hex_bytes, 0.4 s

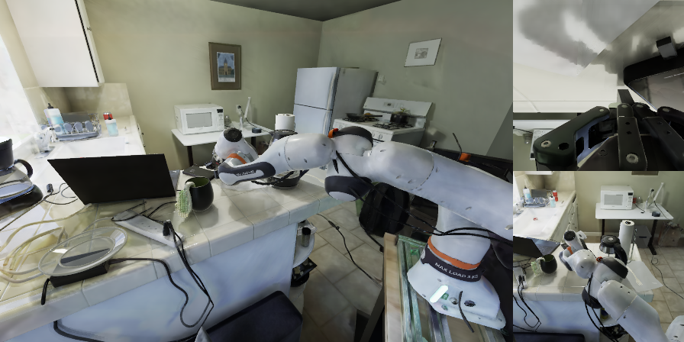R -204 432 960, -36 69 63, -87 0 -49, 0. Camera 771, 1 42 91, 100 -1 0

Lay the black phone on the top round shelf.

88C8C577972D85A72CFFE
